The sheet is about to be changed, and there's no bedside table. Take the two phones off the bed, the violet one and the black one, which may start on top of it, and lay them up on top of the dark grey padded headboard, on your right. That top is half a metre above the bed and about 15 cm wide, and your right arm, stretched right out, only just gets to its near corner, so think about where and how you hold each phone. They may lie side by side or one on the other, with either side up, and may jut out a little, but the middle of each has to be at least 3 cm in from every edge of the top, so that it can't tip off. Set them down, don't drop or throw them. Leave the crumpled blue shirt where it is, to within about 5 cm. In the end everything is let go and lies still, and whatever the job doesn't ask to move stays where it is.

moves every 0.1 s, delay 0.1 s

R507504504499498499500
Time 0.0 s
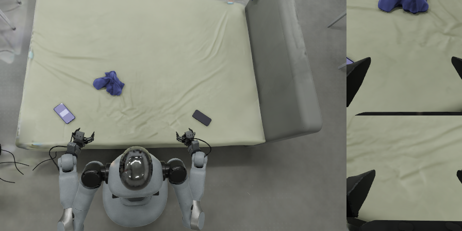C572 R581880328478561576596499528099e586830184 L414879324518559579598499478099e418833178

R513508508498495498500
R526514514496492497500
R533519518495490497500e561491532
R543523523494489495500e569484541
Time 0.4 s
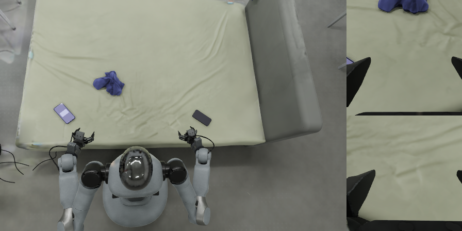C572 R588884334472565570592498539099e599829193 L414879324518559579598499478099e418833178

R546527523493487494500
R546527524493487495500
R545527523493488495500
R544526522493488495500
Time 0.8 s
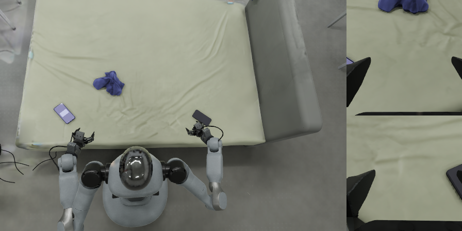C572 R604894344464573558582495557099e621823212 L414879324518559579598499478099e418833178

R542525521493488496500
R541523520493490496500
R540523518494490495500
R536521517494491496500
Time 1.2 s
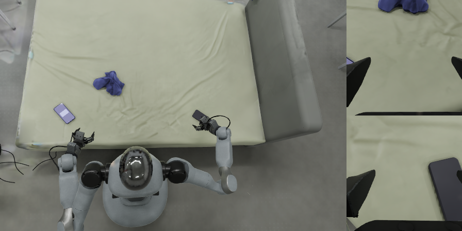C572 R618902353460580545571495571099e633816234 L414879324518559579598499478099e418833178

R535520515494492496500
R533518514495492496500
R531517513495492496500
R525514514497494498500
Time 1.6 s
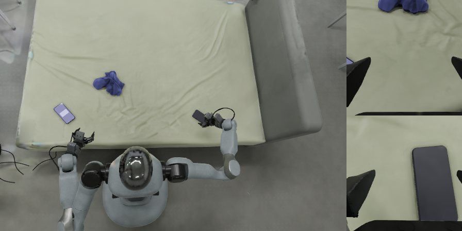C572 R630910358460585533560497580099e636814252 L414879324518559579598499478099e418833178

R520511514498496499500
R516508510498497499500
R511505508499498499500
R507503505
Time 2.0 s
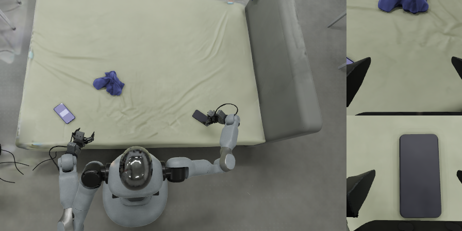C572 R636913362460587529556498583099e633822262 L414879324518559579598499478099e418833178

R504503503499499500500
R501501502e501496506
R500500502e502495502
R502501499
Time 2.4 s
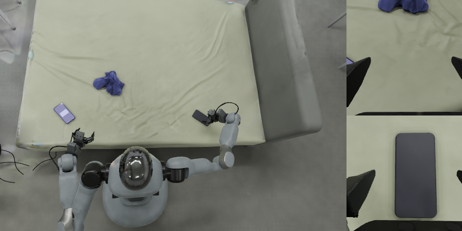C572 R637914363459587528555499584099e633822265 L414879324518559579598499478099e418833178

hold
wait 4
R500509502
R499519503
R497533504500499500500
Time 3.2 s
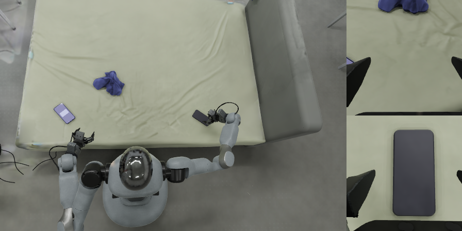C572 R637917364460587528555498584099e631824267 L414879324518559579598499478099e418833178

R497540505
R498535503
R499527501
R502517500
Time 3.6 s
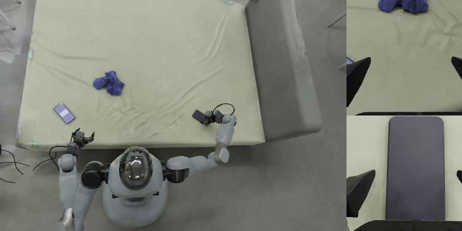C572 R637930365460587528554498584099e627831272 L414879324518559579598499478099e418833178

R500513500
R500508500
R499505500
R499502501500500501460
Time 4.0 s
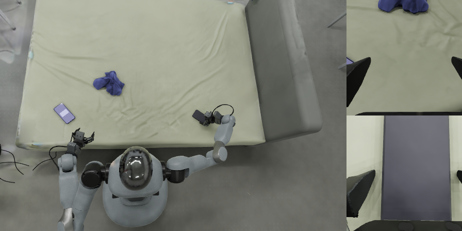C572 R637934365460587528554498584099e625832274 L414879324518559579598499478099e418833178

R498501501500500501460
R498502500500500500466e502497501
R498504498499500500479e502497500
R498504497499499500479
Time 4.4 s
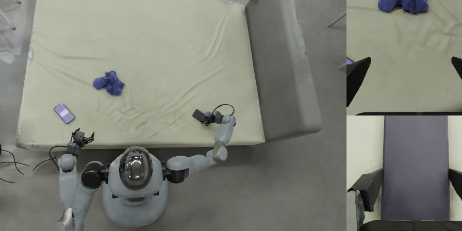C572 R637933366459587529554498584079e626832275 L414879324518559579598499478099e418833178

R498504497499500500478
R498504497
R498504497
R498504497
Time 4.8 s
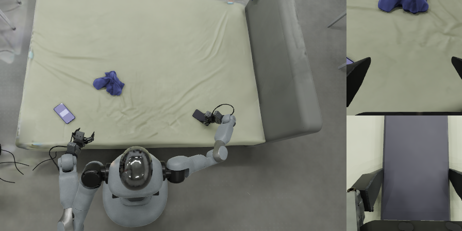C572 R637933366459587528554498584079e626831275 L414879324518559579598499478099e418833178

R498504497
R498504497
R498504497
R498504497
R498504497
R499500499
R500496500
R500491500500503500490
R500487501501505500490
R499488503501511500490
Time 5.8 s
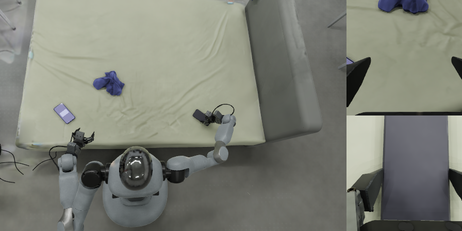C572 R638931366461587530558498582079e627830272 L414879324518559579598499478099e418833178

R498490505500516500490
R496493504500521500490
R496494506501524501490
R494497504500525501490
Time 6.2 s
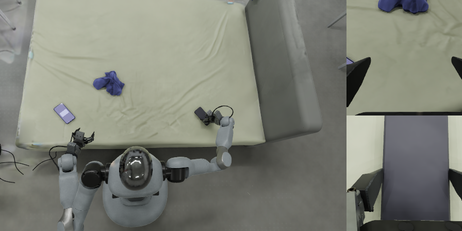C572 R639928368472587541580498560079e631827261 L414879324518559579598499478099e418833178

R495498505500526500490
R494499505500525500490
R493501506501524501490
R492505505501520502490
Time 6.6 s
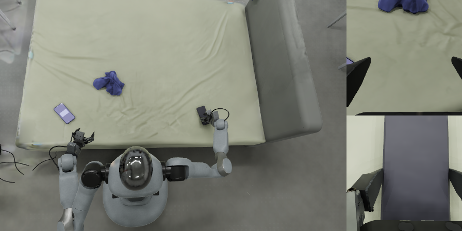C572 R639929370490587548597497525079e630830253 L414879324518559579598499478099e418833178

R494505505501517501490
R496505505501511501490e496506498
R495504504501506501490e502497502
R500503502
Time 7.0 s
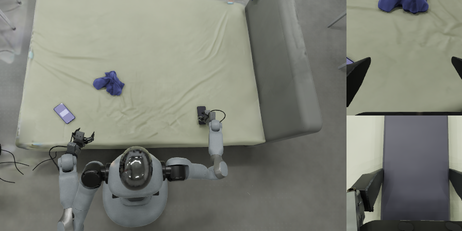C572 R638932371498587549600498507079e627835250 L414879324518559579598499478099e418833178

R498502502
R498500502
R499500501e504494502
Re504494502
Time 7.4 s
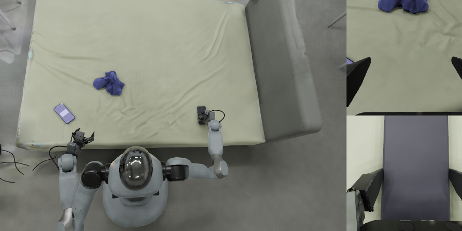C572 R637933371498587550600498507079e628834251 L414879324518559579598499478099e418833178

hold
hold
hold
R500500500500500500521
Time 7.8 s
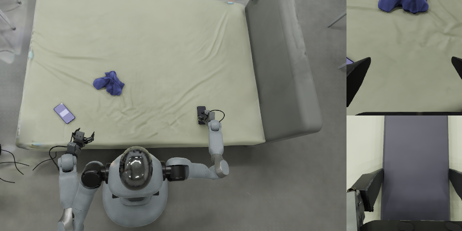C572 R637933371498587549600498507079e628833251 L414879324518559579598499478099e418833178

R500500500500500500521
R500500501500500500518
R500500501500500500506
R499500500
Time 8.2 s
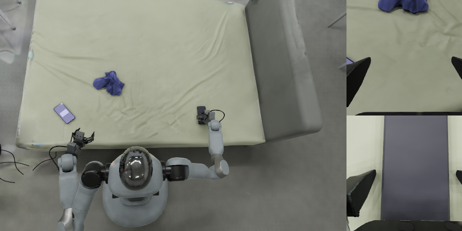C572 R637933371498587550600498507098e628833250 L414879324518559579598499478099e418833178

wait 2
R499498497504500501500
R499495495508500501500
R501494490513500500500
R500491490518500500500e499492468
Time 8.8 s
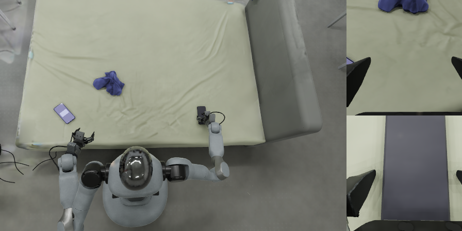C572 R638930371498580560600498507098e628832245 L414879324518559579598499478099e418833178

R499496486518500501500e495497468
R499500485517500501500
R500501486518500501500
R502502485518500501500
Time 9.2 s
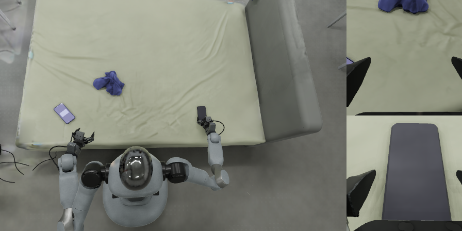C572 R637928367496560580600498507098e625833234 L414879324518559579598499478099e418833178

R503504485517501501500
R504504486517501501500
R503504487514501501500
R504504490512501501500
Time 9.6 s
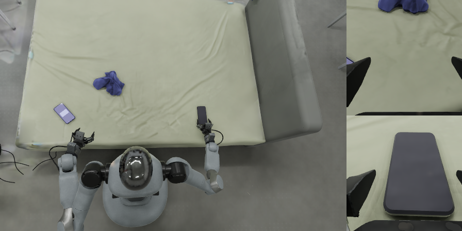C572 R637928362495540592600499507098e619841228 L414879324518559579598499478099e418833178

R502501495508500500500
R503503496504501500500
hold
hold
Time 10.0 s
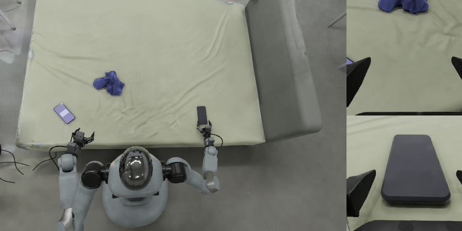C572 R638929361495532595600499506098e615845228 L414879324518559579598499478099e418833178

hold
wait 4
R499504502
R499508504
R499509504
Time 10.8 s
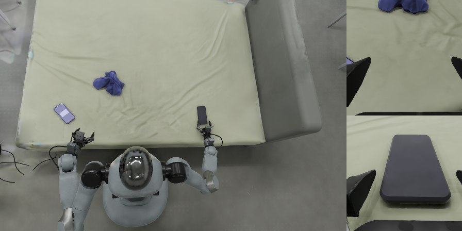C572 R638930362495532595600499506098e614846229 L414879324518559579598499478099e418833178

R500509502
R500506501
R499505501
R499502500500499500460
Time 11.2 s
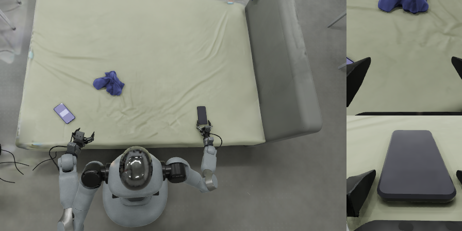C572 R638932363495532595600499506098e613848231 L414879324518559579598499478099e418833178

R499501500500499500460
R500501499500500500467e496503499
R500501500500500500478e496503499
R500501500500500500478
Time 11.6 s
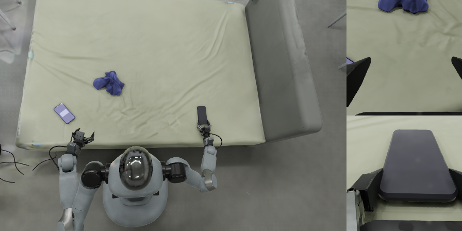C572 R638932363494531595600499506079e613848231 L414879324518559579598499478099e418834178

R500501500500500500478
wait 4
R500491500 L496502503499498500500
R500482501 L493504505499496500500
R501463504 L489507509498494499500
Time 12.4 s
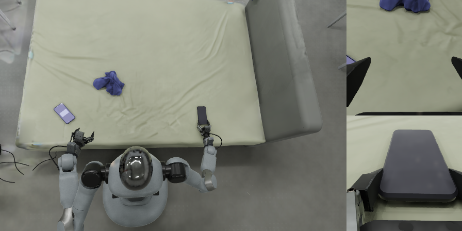C572 R638931362495533594600499506079e614846229 L412879325516559579598499481099e417835179

R503446508 L484510511497492499500e485505510
R507431512 L481512514497491499500e481505513
R511424514503501499490 L481514514496490499500
R518421516504503499490e511474484 L481513514497490499500
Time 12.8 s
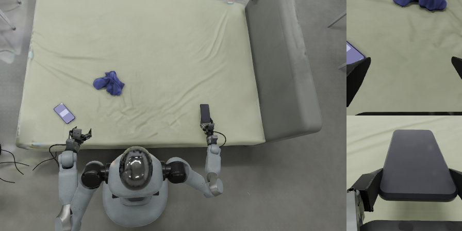C572 R642909364497533594600499504079e619836223 L405884330507563577600496494099e413838183

R521423517505503500490e507480488 L484510513498492499500e484507515
R527425518505504500490 L485510510497493499500e479499512
R529426518505504499490 L486510508497494500500
R530427518505505498490 L489508508498494500500
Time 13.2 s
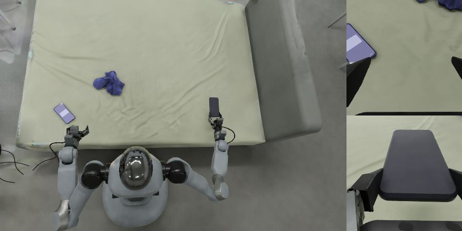C572 R653882371502529596600499498079e623828219 L398887334499566575600496505099e407841189

R532429518505506498490 L490507508498494499500e481496511
R533428518505506499490 L490507508498495499500e476492512
R534428517505506499490e506496508 L489508507498496500500
R537429512505507499490e505498508 L490508506498495500500
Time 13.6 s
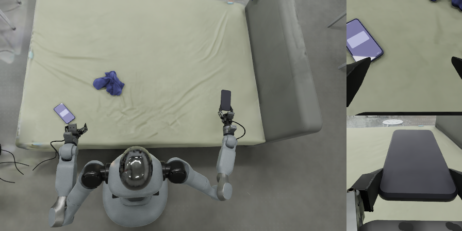C572 R667858377512525596599499488079e626823221 L394890337494567574599495513099e401841193

R539429510506508499490 L490507507498495500500e485498512
R541429505505509499490 L491507508498495500500e481495513
R543431501504510499490 L489507507498495500500
R546434493503512499490 L490507507498495499500
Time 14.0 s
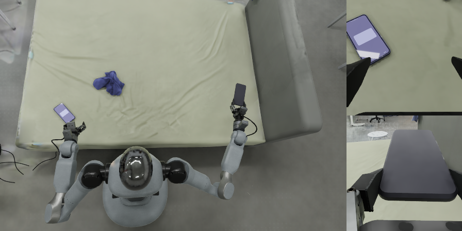C572 R683834378524521595597499475079e628822224 L390893340489569571598495521099e396841198

R546436489503513499490 L488507508498494499500e486499515
R547439482503515499490 L487508509498494500500e482496517
R548442478502515499490 L487509509497494500500
R548447471501516500490 L487510510497493499500
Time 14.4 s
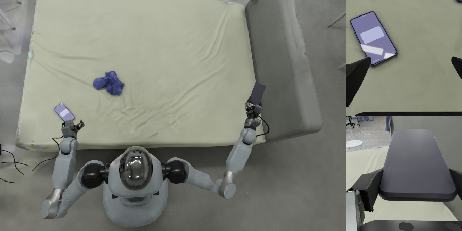C572 R704814372544521587590499456079e631819227 L385896343483572567595495529099e391842204

R549450467501517500490 L485509511498493500500e486500520
R550455465501517500490 L484510511497493500500e482495521
R551459464501517500490e509480506 L483510511497492500500
R555465463500518501490e511475507 L483511512497491499500
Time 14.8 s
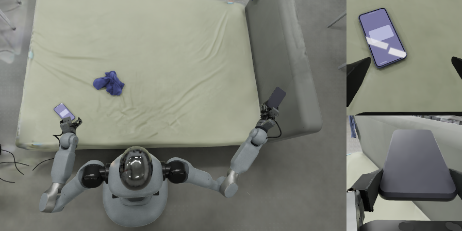C572 R725798358564522574576500435079e633816231 L379899347476574563592496540099e387843212

R557472463499518501490 L483513512497491499500e487500525
R559480464499518501490 L480512514497491499500e481494528
R561488463499518501490 L478512513496491500500
R561498467499517502490 L478513514496490500500
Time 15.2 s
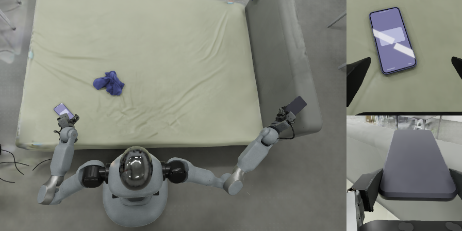C572 R750792343580526554556499418079e637807237 L371903352470577556586496551099e383845222

R560504470500516502490e510471523 L479514514496489499500e490501531
R553509475500514502490e509471523 L480514514496489499500e486494532
R549512475499513502490 L477511513496490500500
R538510481499510502490 L482511511497492499500
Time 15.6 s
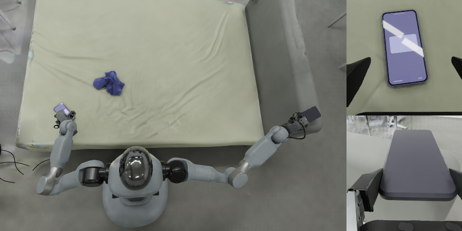C572 R772796333588529537539500408079e639798245 L364908357463580547577498564099e380846233

R529507486499508501490 L485510510498493500500e493495522
R520503492499505500490 L490508507498495500500e487487518
R514501496499503500490 L490505504498496500500
R508499499 L493504503
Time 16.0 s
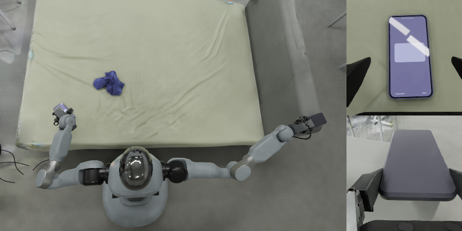C572 R781799328591531529531499405079e640792253 L359911360460582542572499569099e377844240

R505498501 L496503502e491488507
R502497503 L499502500e490487505
R500496505 L498499500
R498495506
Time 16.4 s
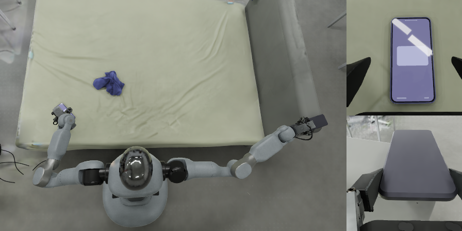C572 R783799327591531528530498405079e640790255 L358912360460582541571499570099e375842242

R498495507
R498495506
R499496506
R499496505
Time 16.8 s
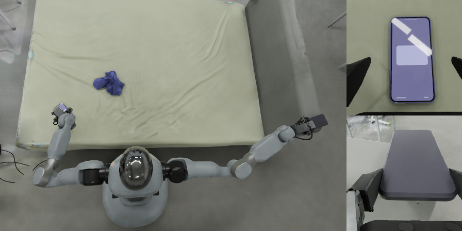C572 R783799328591531528530499405079e640790255 L358912360460582541571499570099e375842242

R499498504
hold
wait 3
R502501501
R503503501
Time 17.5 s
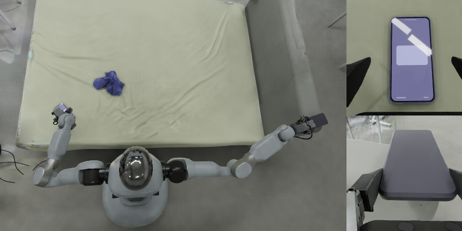C572 R783798329591530529531499405079e640790255 L358911360460582541571499570099e375842242

R505504499500501501490
R504504497
R505503498
R505505498
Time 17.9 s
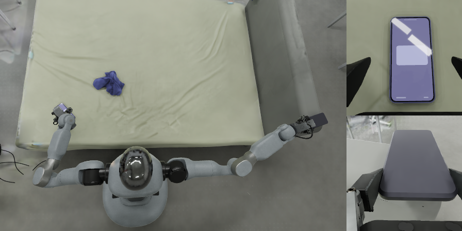C572 R784799330591531529531500405079e640788258 L358911360460582541571499570099e375842242

R506505498
R504504497
R504503497
R505504498
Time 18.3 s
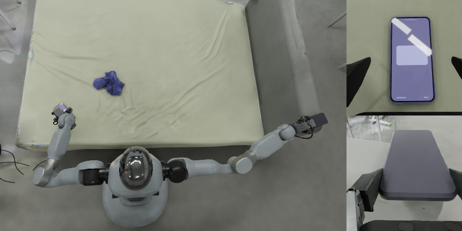C572 R785801330591531529531499405079e640787260 L358911360460582541571499570099e375842242

R506505498
R505504497
R505504496
R505504497
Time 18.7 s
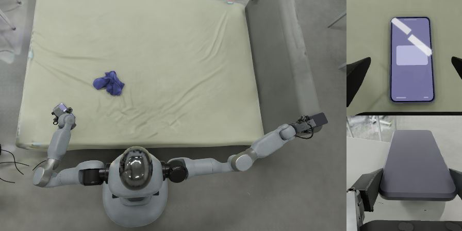C572 R787802330590531529531500405079e640785264 L358911360460582541571499570099e375842242

R506504498499500501490
R505503496
R503504493
R502507493
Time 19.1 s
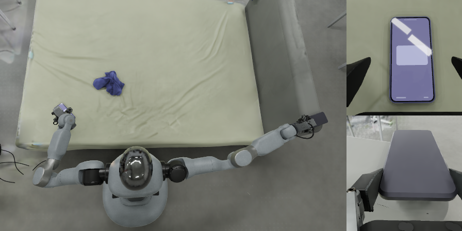C572 R788803331590532529531499405079e639784267 L358911360460582541571499570099e375842242

R501507496
R501506497
R501506496
R501507496
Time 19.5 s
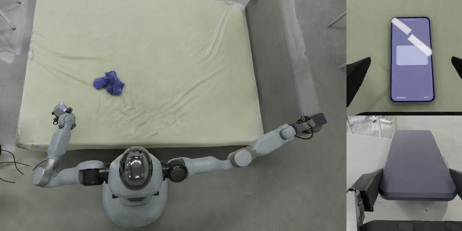C572 R788805331590532529531499405079e639784267 L358911360460582541571499570099e375842242

R501507495
R501506496
R501506496
R501508496
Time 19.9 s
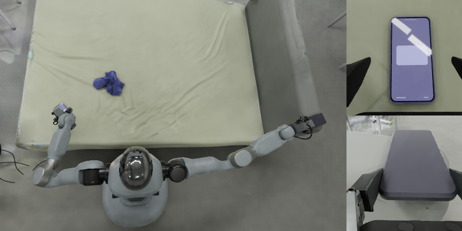C572 R788806331590531529531499405079e639785266 L358911360460582541571499570099e375842242

R501507495
R500500500500500500490
hold
hold
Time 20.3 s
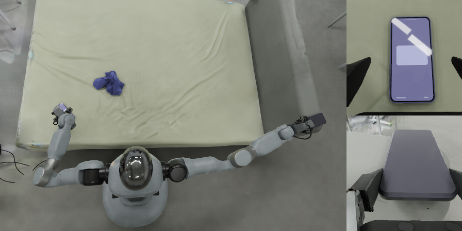C572 R788806331591531529531499405079e639785266 L358911360460582541571499570099e375842243

hold
R500501499500500500520 L498510503
R500501499500500500520 L497519507500499500500
R500501499500500500518 L496532508
R501501497500501500506 L496538509499498500500e507510515
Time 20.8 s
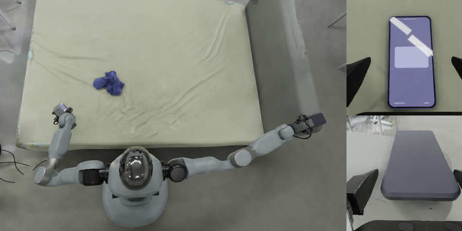C572 R788806332590531530532500405098e639785266 L357918363460582541571499570099e377844245

R501501497 L496536504e504506513
R501501498 L497528502
R497499498 L498519500
R494498497 L500513499
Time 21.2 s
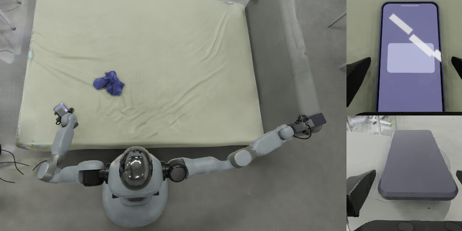C572 R788806331591530529530499405098e639786264 L356929364459582540570500572099e379847249

R487496499 L500507500
R483493501 L501505501
R479491502 L501502501501500500462
R476489502 L501501500501500500462e496496501
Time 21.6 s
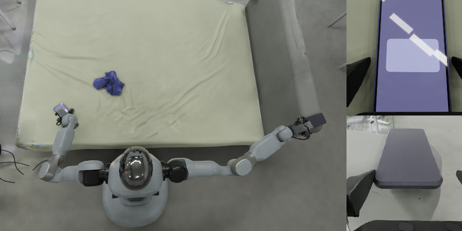C572 R783805327591531528530498404098e640791254 L356931365459582540570499572090e379848249

R473487500 L501503498499501500471e496495501
R470485499 L502504497499501500478
R473486500 L502504497499500499478
R476487501 L502504497499500499478
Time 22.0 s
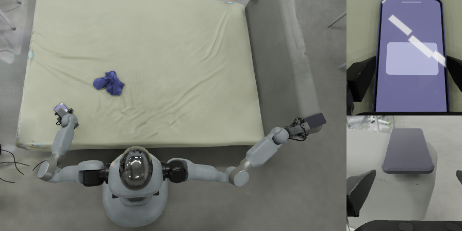C572 R773801325591531528530499405098e639798243 L356930365459582541570499572083e378847249

R483490501 L502504497
R489493500 L502504497
R495496500 L502504497
R498498500 L502504497
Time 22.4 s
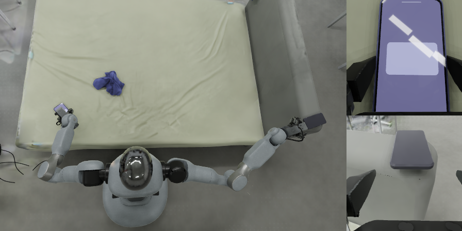C572 R768799324591531529531499405098e638801239 L356930365459582541570499572083e378847249

L502504497
L502504497
L502504497
L502504497
L502504497
L502504497
R491500507500497500500 L504495498499503500490
R483500514500494500500 L505486499500505500490
R469499527500490500500 L507470503501508501490
